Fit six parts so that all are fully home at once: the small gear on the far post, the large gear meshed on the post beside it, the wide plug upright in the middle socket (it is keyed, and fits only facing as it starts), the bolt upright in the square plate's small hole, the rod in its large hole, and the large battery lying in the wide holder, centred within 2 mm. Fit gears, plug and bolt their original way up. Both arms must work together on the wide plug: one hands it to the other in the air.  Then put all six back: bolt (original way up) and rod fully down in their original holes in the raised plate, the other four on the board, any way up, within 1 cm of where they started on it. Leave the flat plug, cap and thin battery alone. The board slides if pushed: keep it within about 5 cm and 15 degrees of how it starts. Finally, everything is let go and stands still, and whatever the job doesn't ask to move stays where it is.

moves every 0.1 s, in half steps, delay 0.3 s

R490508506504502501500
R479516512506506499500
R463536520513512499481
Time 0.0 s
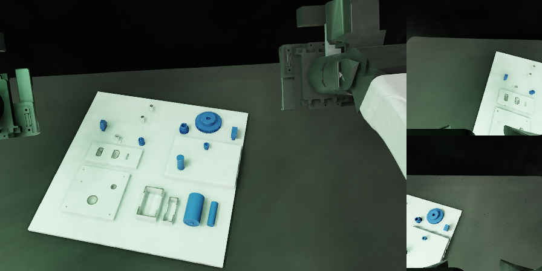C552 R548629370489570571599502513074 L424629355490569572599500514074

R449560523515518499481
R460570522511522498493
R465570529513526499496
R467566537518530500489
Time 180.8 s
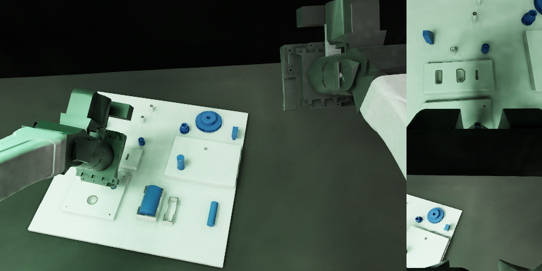C552 R548629370489570571599502514070 L458673355513587548597499476009

L572422527504516499491
L580442527500516500491
L575466523496514501491
L569474522493512503491
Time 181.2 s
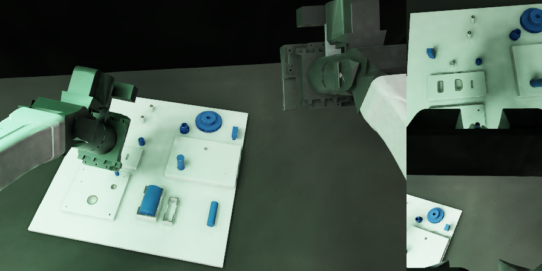C552 R548629370489570571599502514070 L462662359515585550596499472009

L570470524495512503491
L573462529497514503491
L575466530500516502491
L575472530500516502491
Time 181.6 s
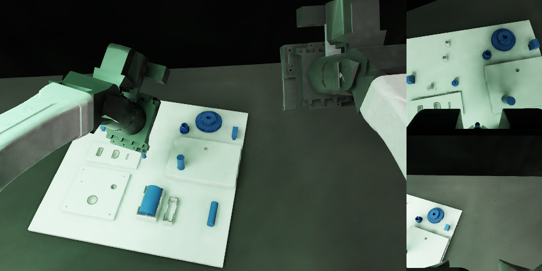C552 R548629370489570571599502514070 L476657365521585549593498464009

L572480525497516503491
L574496525497516503491
L572508525497516503491
L563516519497516503491
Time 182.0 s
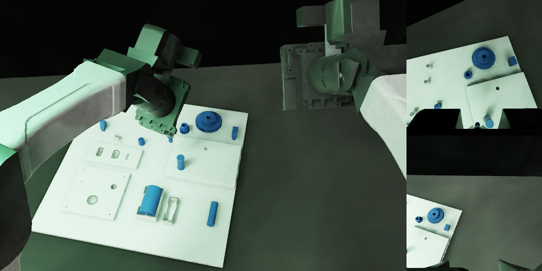C552 R548629370489570571599502514070 L489653372525584549590498456009

L550530516497514503491
L539532511500512502491
L530530511501512502491
L527514515504510499491
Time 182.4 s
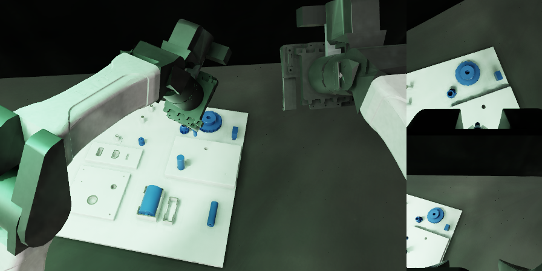C552 R548629370489570571599502514070 L501656377528584546587498451009

L523512516506510499491
L520510513507508497491
L516512512507508497491
L513516507504508499491
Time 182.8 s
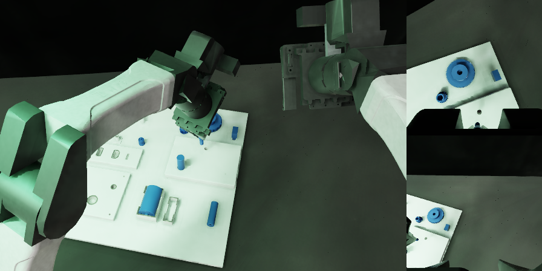C552 R548629370489570571599502514070 L503663377527586543586498449009

L510524502502508500491
L508520500501508502491
L508522500501508502491
L507522497501508502491
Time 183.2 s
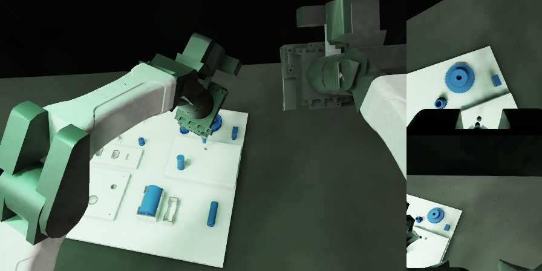C552 R548629370489570571599502514070 L504664379529584545586498449009

L507522497501508502491
L507518497500508502491
L508512500501508502491
L508506500501508502491
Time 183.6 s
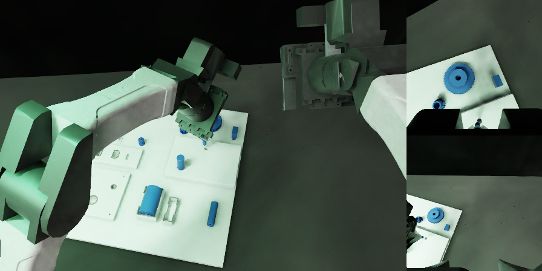C552 R548629370489570571599502514070 L504667379529584546586498449009

L508506500501508502491
L509506498501508502491
L507506497501508502491
L507504497500506502491
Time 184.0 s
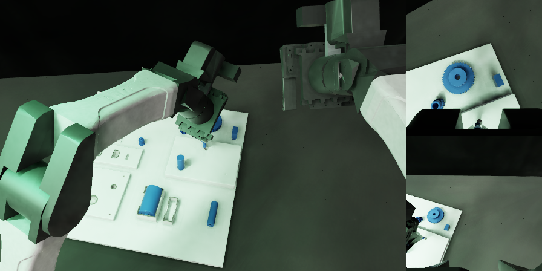C552 R548629370489570571599502514070 L505668379529584546586498449009

L502504499
hold
hold
L500494500
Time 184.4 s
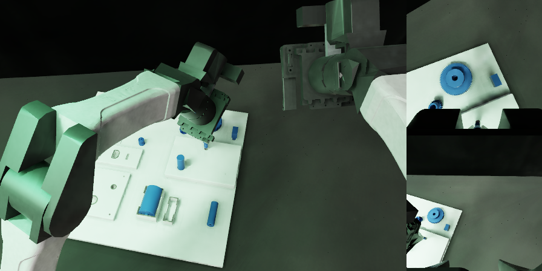C552 R548629370489570571599502514070 L505669379529584545585499447009

L502494500
L502494500
L502494500
L502494500
L502494500
L502494500
L500494500
L500496500
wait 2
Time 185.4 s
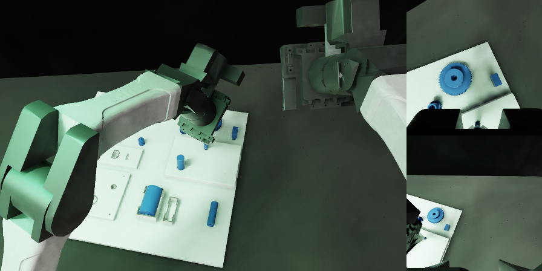C552 R548629370489570571599502514070 L505669379529584545584500446009

L499500496
L497502493496496499491
L497504495
L497506495
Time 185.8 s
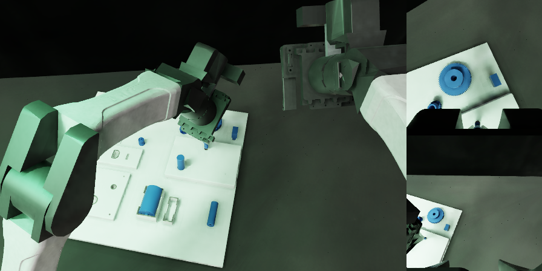C552 R548629370489570571599502514070 L505669379529585545584499446009

L499510496
L499516496496496501491
L497516497
L497516497
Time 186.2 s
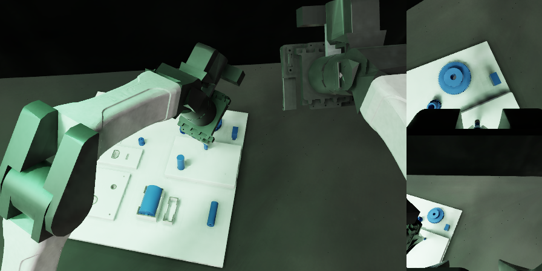C552 R548629370489570571599502514070 L505669378529585544584499446009

L499512498
L499508498
L499508498
L499508498
L499508498
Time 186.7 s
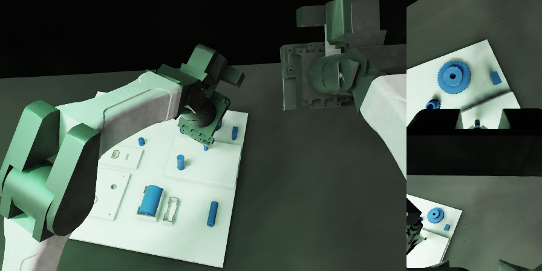C552 R548629370489570571599502514070 L505670378529585543584499446009

L499508498
L498508500
L498508500
L498508500
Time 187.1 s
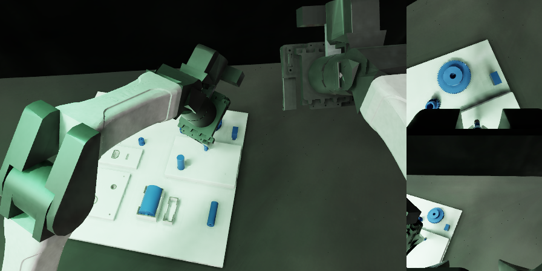C552 R548629370489570571599502514070 L505670378529585543585498447009

L498508500
L498506500
L498506500
L498506500
L498506500
L501504506504500499491
L503500513506498499491
L504498519509498498491
L507496524511498496491
L507496524513498497491
L508496527513500497491
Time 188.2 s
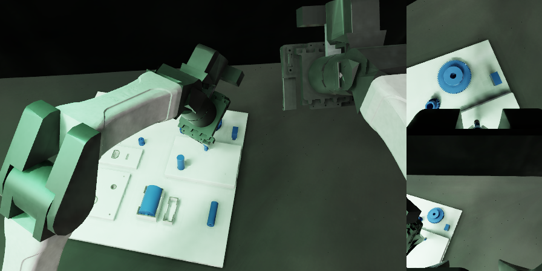C552 R548629370489570571599502514070 L505670378528585543585498448009

L506498520511500498491
L503502515507500497491
L502506509504500499491
L501510502502502500491
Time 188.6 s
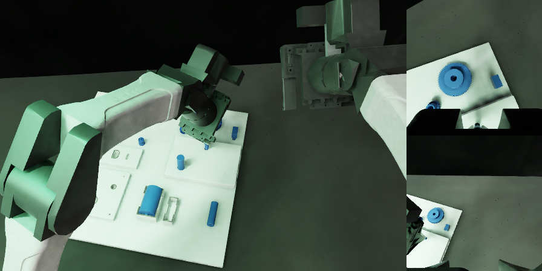C552 R548629370489570571599502514070 L506670379529585545586498448009

L502510499500502500491
L499500494498502500491
L499494494
L499498496
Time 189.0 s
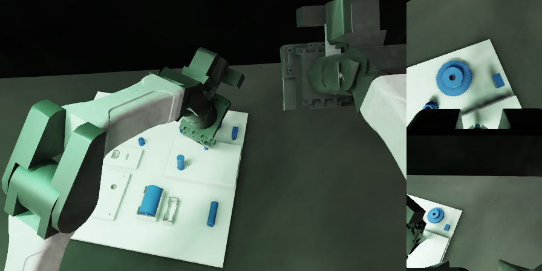C552 R548629370489570571599502514070 L506673379528586543586498448009

L499502498
hold
L500504498
hold
L499504498
L499504498
hold
L499502498
L499504498
L499504498
L501504496
L503486503505502497491
L506470508507502496491
L506472508507502496520
L506472508507502496520
L506472508507502496518
L504472507507502496500
L504472507507502496500
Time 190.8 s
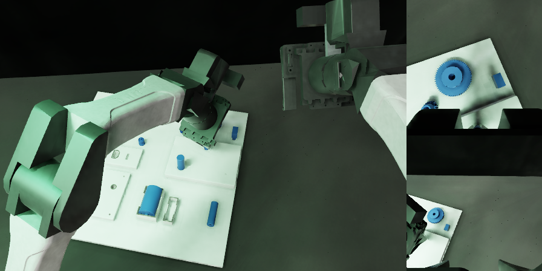C552 R548629370489570571599502514070 L506673379528586543586498449020

L506472508507502496500
L506472508507502496500
L504464507507502496500
L503456505505502497500
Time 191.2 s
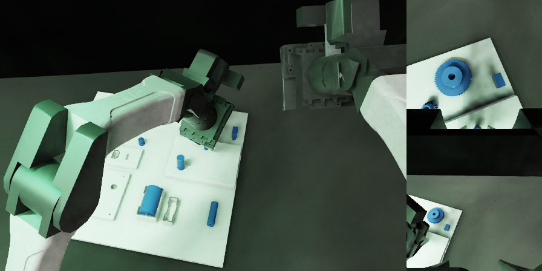C552 R548629370489570571599502514070 L506674379528586543586498449028

L501436502
L500418500502500500500
L492400492498496501500
L483392484493494503500
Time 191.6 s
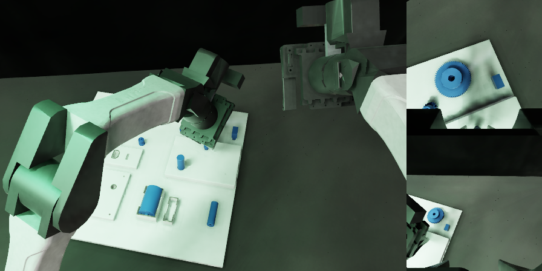C552 R548629370489570571599502514070 L506673379528585544585498448028

L459416456484486507500
L440440431475480513500
L442464431475482513500
L437482428472478514512
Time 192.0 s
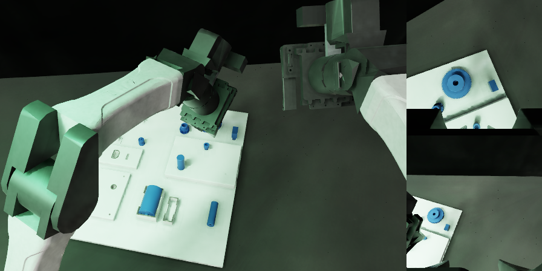C552 R548629370489570571599502514070 L507662380529585544585498448028

L431492427472474514512
L423496423472472514506
L417500417470470516507
L416500419470470516509
